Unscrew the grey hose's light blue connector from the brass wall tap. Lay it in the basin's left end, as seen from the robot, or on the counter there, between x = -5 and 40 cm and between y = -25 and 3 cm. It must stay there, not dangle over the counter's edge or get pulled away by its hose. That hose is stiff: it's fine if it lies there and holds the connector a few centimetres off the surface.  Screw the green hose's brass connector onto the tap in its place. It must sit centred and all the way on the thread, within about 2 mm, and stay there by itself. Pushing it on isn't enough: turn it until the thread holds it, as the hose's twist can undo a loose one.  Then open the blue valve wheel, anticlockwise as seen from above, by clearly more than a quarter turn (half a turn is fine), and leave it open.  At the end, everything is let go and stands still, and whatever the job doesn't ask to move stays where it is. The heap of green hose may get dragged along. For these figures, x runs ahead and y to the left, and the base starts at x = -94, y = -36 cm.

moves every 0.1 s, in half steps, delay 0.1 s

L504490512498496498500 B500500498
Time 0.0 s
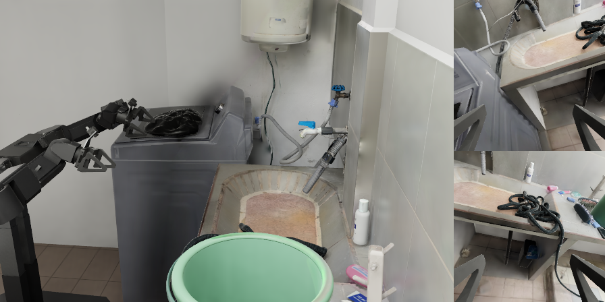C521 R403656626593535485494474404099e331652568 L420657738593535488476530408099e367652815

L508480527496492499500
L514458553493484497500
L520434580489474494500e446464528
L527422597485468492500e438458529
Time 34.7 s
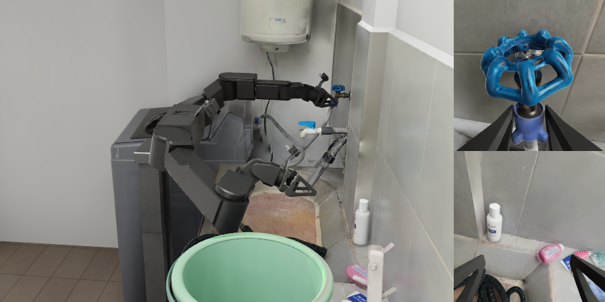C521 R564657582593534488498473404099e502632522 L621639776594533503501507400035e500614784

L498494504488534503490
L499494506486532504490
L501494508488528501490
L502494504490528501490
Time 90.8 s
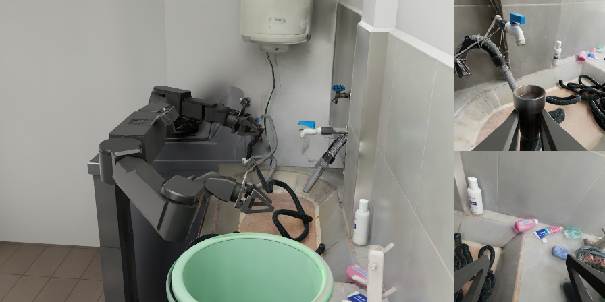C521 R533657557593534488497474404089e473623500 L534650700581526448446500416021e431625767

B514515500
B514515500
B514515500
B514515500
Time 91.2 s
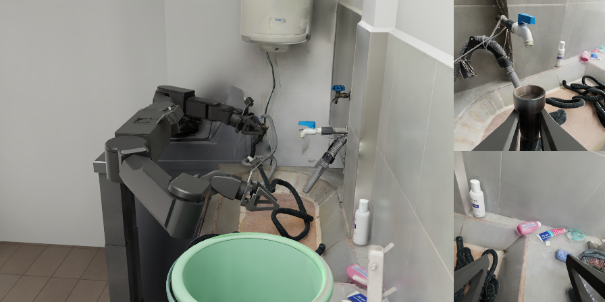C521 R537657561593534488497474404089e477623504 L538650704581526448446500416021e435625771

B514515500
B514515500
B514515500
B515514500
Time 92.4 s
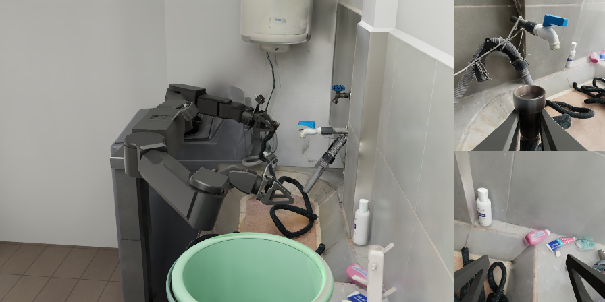C521 R548657570593534488497474404089e488623513 L549650713581526448446500416021e446625780

B514515500
B514515500
B514515500
B515515500
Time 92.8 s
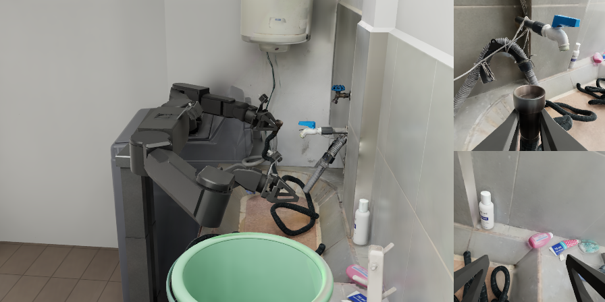C521 R552657573593534488497474404089e492623517 L553650716581526448446500416021e450625783

B515515500
B515515500
B514515500
B514515500
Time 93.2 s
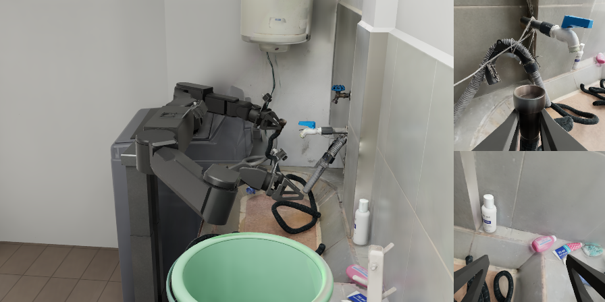C521 R556657577593534488497474404089e496623520 L557650720581526448446500416021e454625787

B514515500
B514514500
B514514500
B514514500
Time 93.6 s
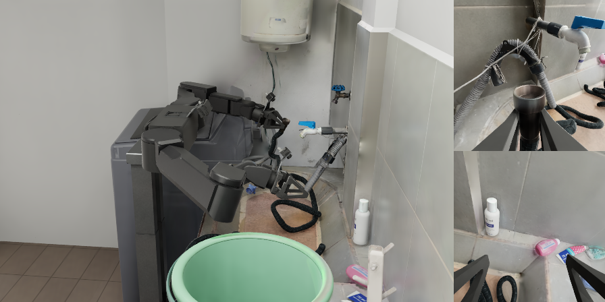C521 R559657579593534488497474404089e499623523 L560650722581526448446500416021e457625789

B514515500
B514515500
B511511500
B508508500
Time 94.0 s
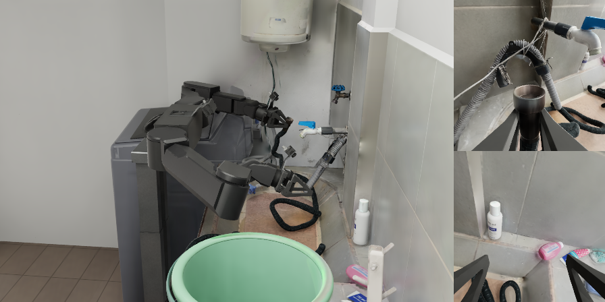C521 R563657583593534488497474404089e503623525 L564650726581526448446500416021e461625792

B505504500
hold
hold
L508498513500500502490
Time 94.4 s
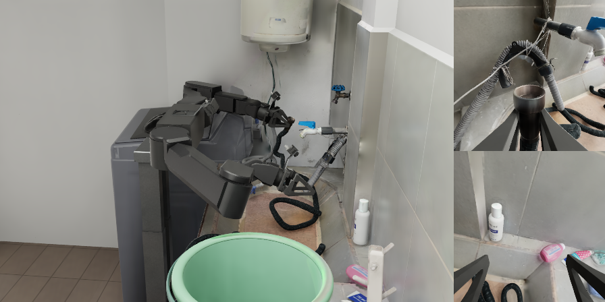C521 R564657583593534488497474404089e504623526 L565650726581526448446500416021e462625793

L517498526500500504490
L535494554499494504490
L545490573499490506490
L545490569500490504490
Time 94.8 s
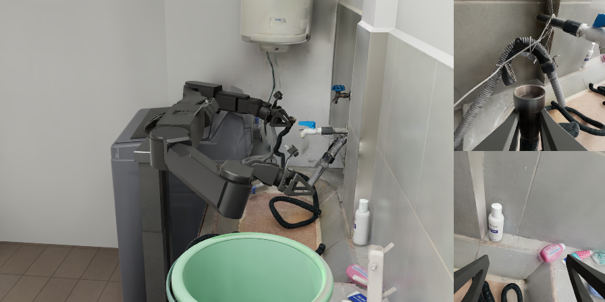C521 R564657583593534488497474404089e504623526 L568651733579530447445497416021e462625793

L547488567500492504490
L547492567499494506490
L549490575499492504490
L550490578499490506490
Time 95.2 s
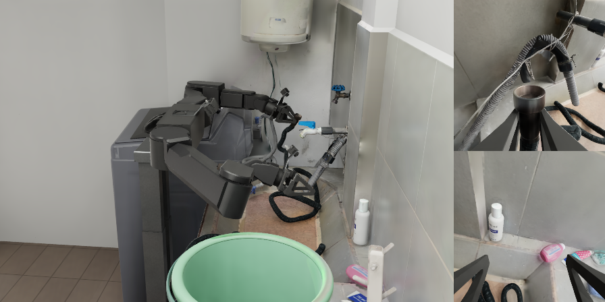C521 R564657583593534488497474404089e504623526 L575650744579534449447495415021e465624793

L550488578501490506490
L549486575500490504490
L550488576499490504490
L550490576499492504490
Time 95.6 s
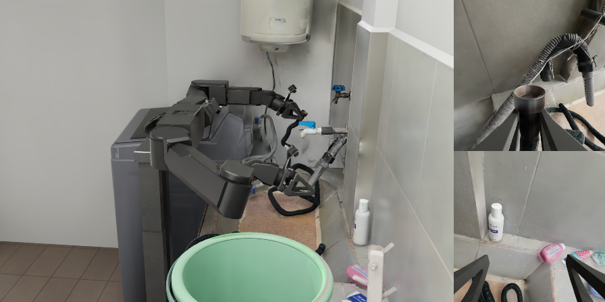C521 R564657583593534488497474404089e504623526 L583650756579538451450492413021e470623793

L550488578499490504490
L555490572496494500490
L563492567494498497490
L562502563494496499490
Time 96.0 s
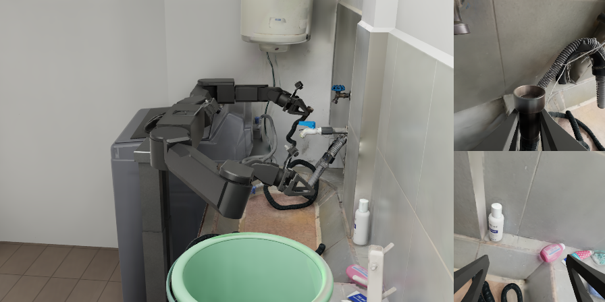C521 R564657583593534488497474404089e504623526 L592648767578536449449490414021e480622792

L565514556492500499490
L564518547489504495490
L568520544492500497490
L547518539494498499490
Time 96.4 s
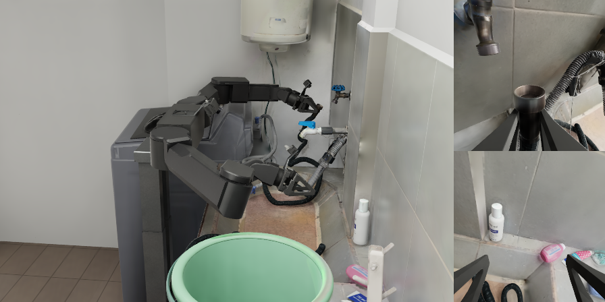C521 R564657583593534488497474404089e504623526 L604649772576529442444486419021e494620789

L538516532496498498490
L533512524
L534514516498498500490
L525510509496500499490
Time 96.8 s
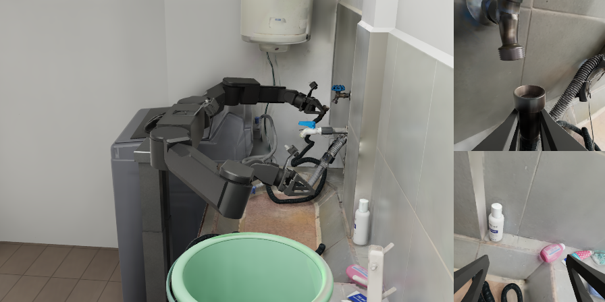C521 R564657583593534488497474404089e504623526 L610650774575526440442484420021e505620785

L524512511
L519510510498498500490
L513506508
L513508504
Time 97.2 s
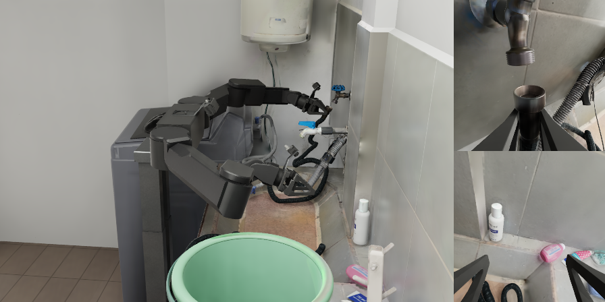C521 R564657583593534488497474404089e504623526 L613651775575525439441484421021e511621782

L512506501
L516508496
L512506497
L506506499
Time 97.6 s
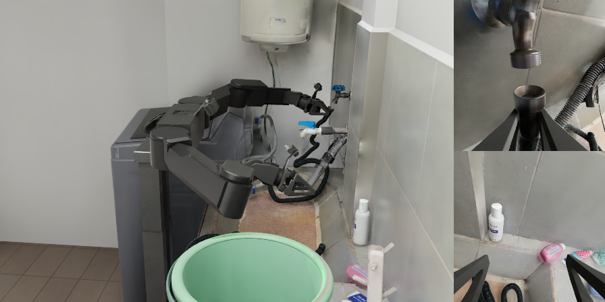C521 R564657583593534488497474404089e504623526 L615652774575525439441484421021e512622782

L502504502
L502504504
L502504502
L502504502
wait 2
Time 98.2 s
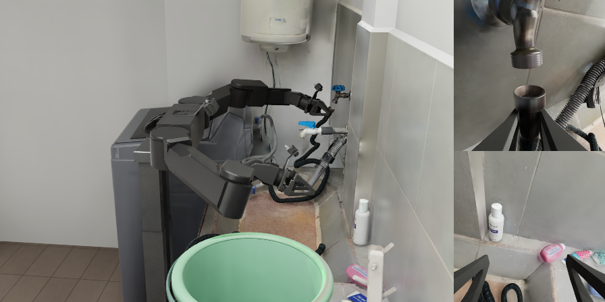C521 R564657583593534488497474404089e504623526 L615652775576525440442484420021e513622781

hold
hold
hold
hold
L504490500495498491490
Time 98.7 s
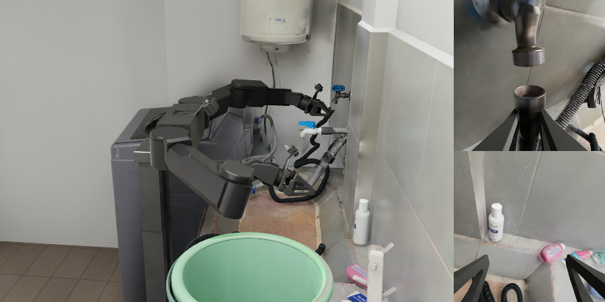C521 R564657583593534488497474404089e504623526 L615652775576525440442484420021e513622781

L506480501490496483490
L506480499493500491490
L506478497498500496490
L508476499
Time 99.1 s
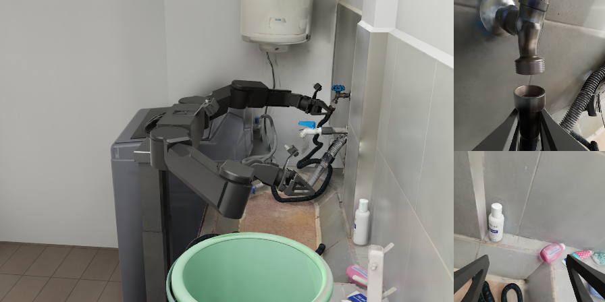C521 R564657583593534488497474404089e504623526 L617650775579516441443483420021e513623781

L503474496
L501476496
L501478496
L501482494
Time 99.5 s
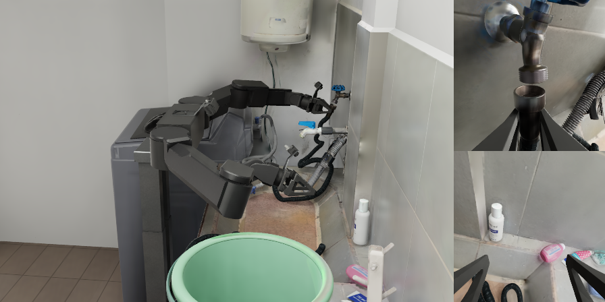C521 R564657583593534488497474404089e504623526 L617649775579517441443483419021e514622781

L501482494
L500482496
L499482494
L500486496
L500492498
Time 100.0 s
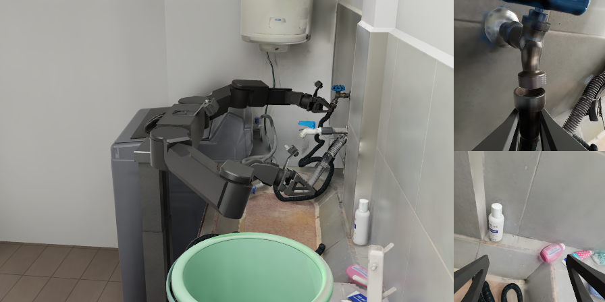C521 R564657583593534488497474404089e504623526 L617647775579516441443484420021e514622781

L500496500
hold
L500496498
L500494496
L500492496
L500490500
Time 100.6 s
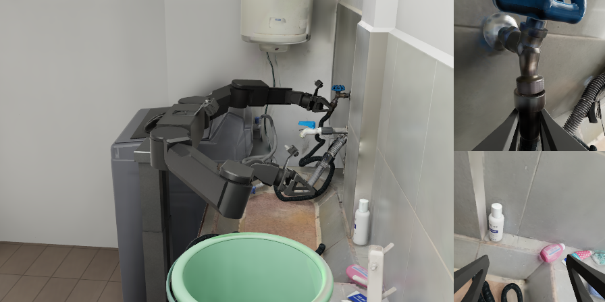C521 R564657583593534488497474404089e504623526 L618646774579515441443484420021e513622781

L500490500
L500488504
L502486504
L502480502
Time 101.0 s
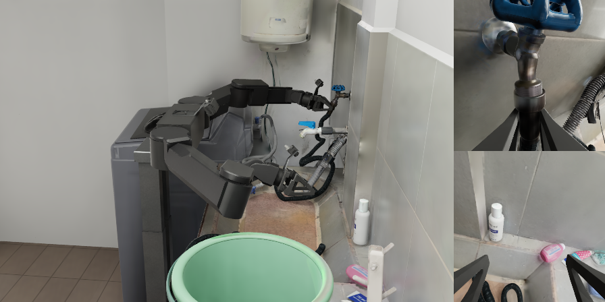C521 R564657583593534488497474404089e504623526 L618645774579517440443484420021e513621781

L504478500
L504476498
L502486498
L502488498
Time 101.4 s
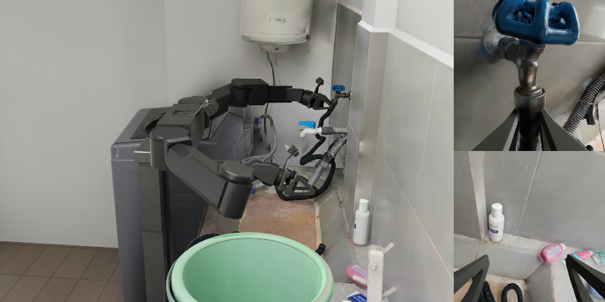C521 R564657583593534488497474404089e504623526 L618644774579517441443484419021e513621781

L502488498
L502488498
L502488498
L502488498
L502488498
L502488498
L502490498
L500490498
L500490498
L502490498
L502490500500496496490
L502490500502492496490
L500488500502490498490
L498488500502490498490
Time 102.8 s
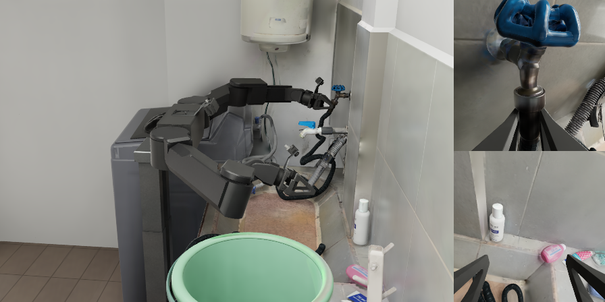C521 R564657584593534488498474404089e505623527 L618643775581517444446485417021e510620782

L500488502504488498490
L500488502504488498490
L500488500504488498490
L500488500504488496490
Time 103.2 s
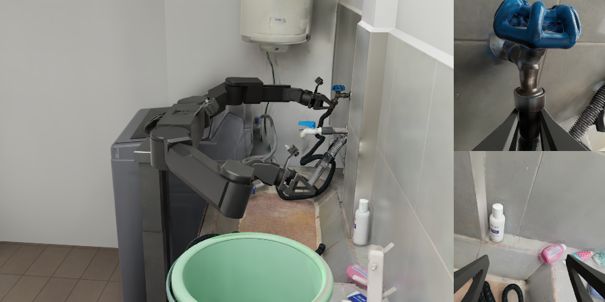C521 R564657584593534488498474404089e505623527 L618643775586518453454488412021e505619785

L500488500504488496490
L500488502504486498490
L500490500506486497490
L500490500506486497490
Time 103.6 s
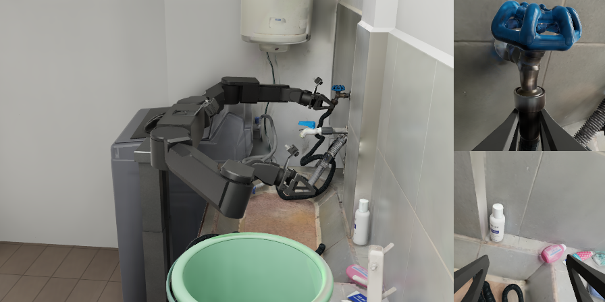C521 R564657584593534488498474404089e505623527 L619643775590519460461491408021e502619786

L500490500506486497490
L500490502505486495490
L500490502505486495490
L500490502508484497490
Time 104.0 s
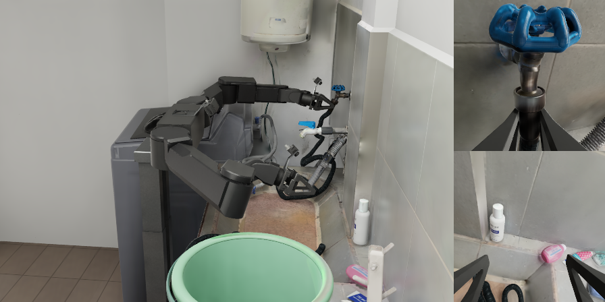C521 R564657584593534488498474404089e505623527 L619643775594519470471494405021e499619788

L500492502508484497490
L500490502506488497490
L500492502506490497490
L500492502506494497490
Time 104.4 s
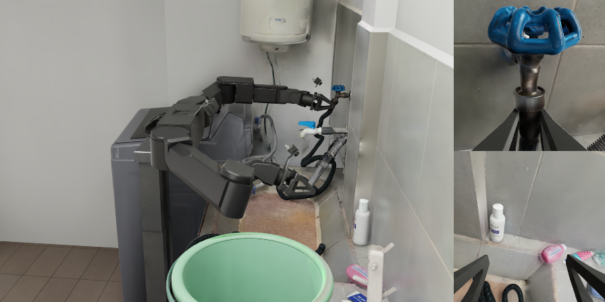C521 R564657584593534488498474404089e505623527 L619643775596519479479497402021e497619788

L500492502
L500492504
L500492504
L500492504
L501492506
L501492506
L500492504
L500492504504494498490
L501494506506490497490
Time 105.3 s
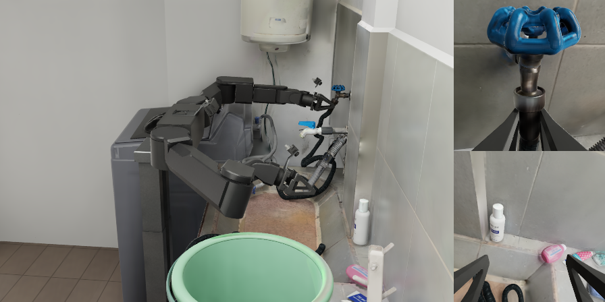C521 R564657584593534488498474404089e505623527 L619643775596519481481497402021e497619788

L500494504508488497490
L498496504508484497490
L498496504508482497490
L498498504510484497490
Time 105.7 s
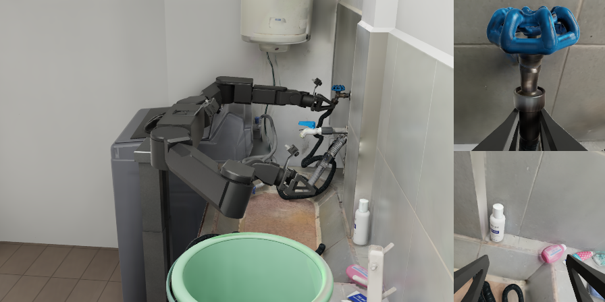C521 R564657584593534488498474404089e505623527 L619643775598519491491500400021e497619788

L498498504510484497490
L500498502510484497490
L500498502510484497490
L502498502510484497490
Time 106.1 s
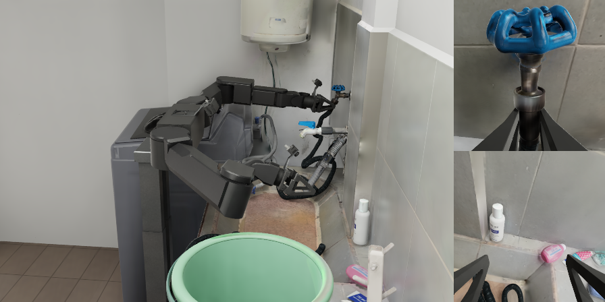C521 R564657584593534488497474404089e505623527 L619643776598517503503505400021e498619788

L502498502510484497490
L502498502510484499490
L502498502512484499490
L502498502512484497490
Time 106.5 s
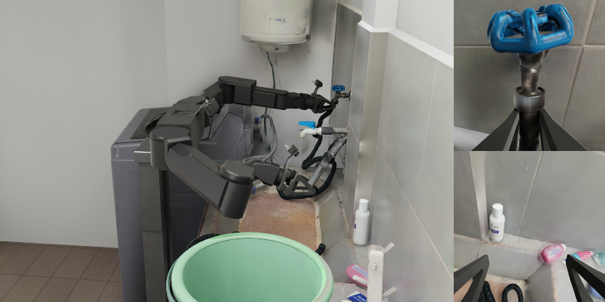C521 R564657584593534488497474404089e505623527 L619643776597517515514509401021e500619787

L502498502510484497490
L502500504510486499490
L502498504512484499490
L502498504512484499490
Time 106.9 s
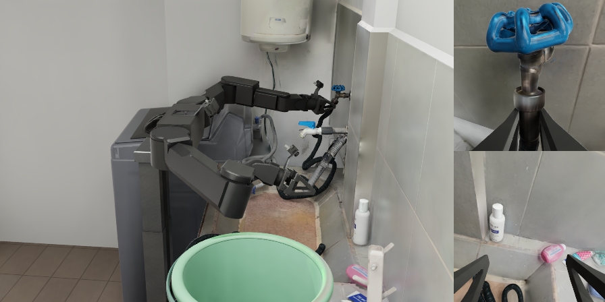C521 R564657584593534488497474404089e505623527 L619642776595515527525512404021e503618786

L502500504510486499490
L502498504510488497490
L502500504508494499490
L502500504508498499490
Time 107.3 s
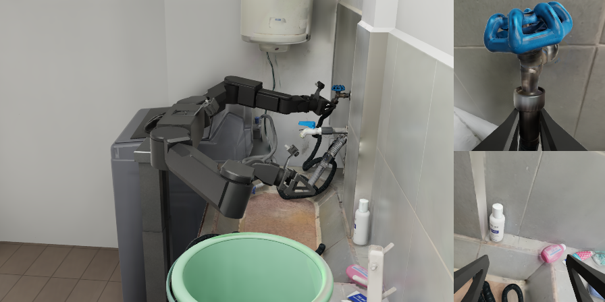C521 R564657584593534488497474404089e505623527 L619642776593514534532514406021e506618784

L500498504506498499490
L502500504506498499490
L502500504506498499490
L502498504506498499490
L502500504506498499490
L502498504506498499490
L500500504508494499490
L500500504508492499490
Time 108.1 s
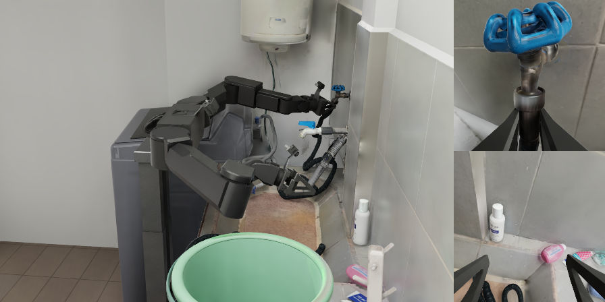C521 R564657584593534488498474404089e505623527 L619642776593513535533515407021e507618784

L500502504510488499490
L500504504512484499490
L500504504512484499490
L500504504512484499490
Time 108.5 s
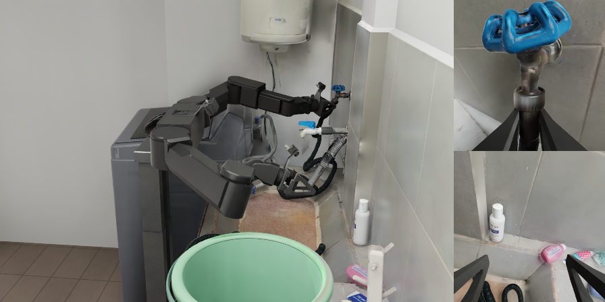C521 R564657584593534488498474404089e505623527 L619642777589512544542518411021e511618782

L501504506512484499490
L501504506512484499490
L501504506512482501490
L501504506514482500490
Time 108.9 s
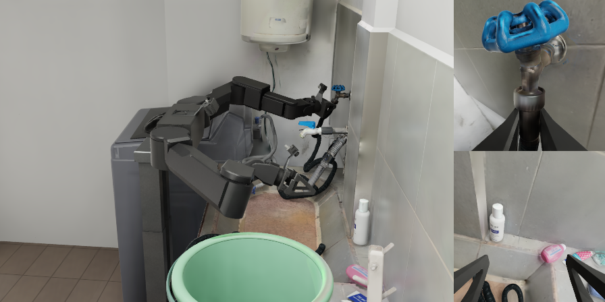C521 R564657584593534488498474404089e505623527 L619642777584509554552521417021e516618779

L501504506514484498490
L501504508512484499490
L501506508512482501490
L501504508514482500490
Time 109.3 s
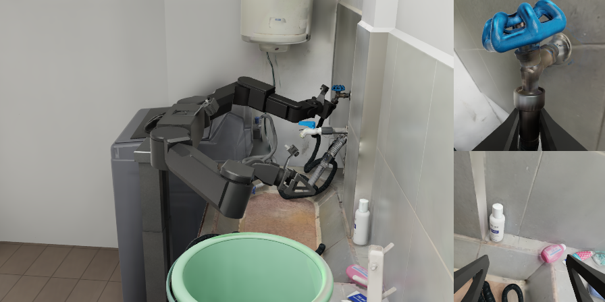C521 R564657584593534488498474404089e505623527 L618642777577506563561524424021e522618775

L501504508514482500490
L501504508514482500490
L501504508514482500490
L501504510512482499490
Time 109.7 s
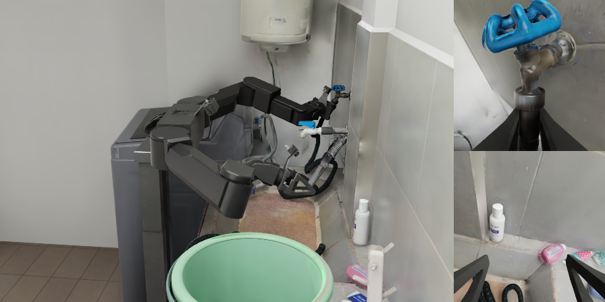C521 R564657584593534488498474404089e505623527 L618642777569503572569527433021e527617770

L501504510512486499490
L501504510512488501490
L499504510510490501490
L499504510508494501490
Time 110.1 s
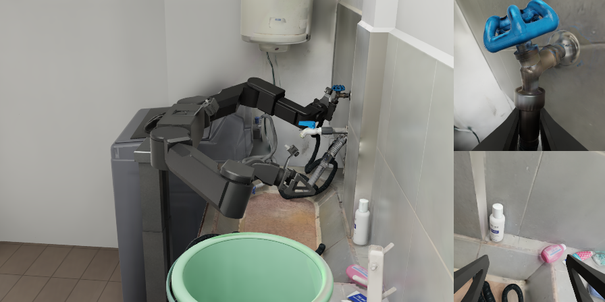C521 R564657584593534488498474404089e505623527 L618642777564500577574528439021e531617767

L499504510506496501490
L499504510506498501490
L499504510506498501490
L499504510506496501490
L499504510506496501490
L499504510506498501490
L499504510508496503490
L499502512510496503490
L499502512512494503490
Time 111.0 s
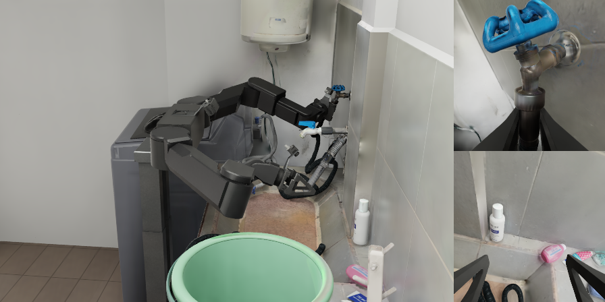C521 R564657584593534488498474404089e505623527 L618642777564499577574530439021e532617766

L497502512512492503490
L497502512510490503490
L497502510510490501490
L497502510510490501490
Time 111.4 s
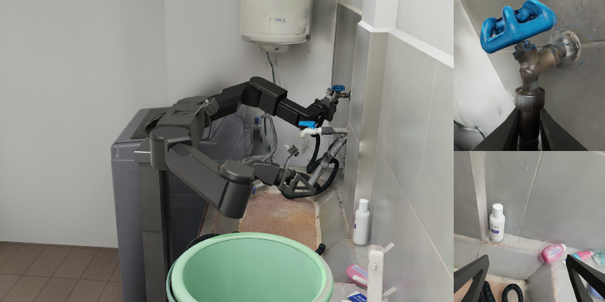C521 R564657584593534488498474404089e505623527 L618642777561498580576532443021e533618765

L499502510512490501490
L499504510508490499490
L499504512508490497490
L497502512508492499490
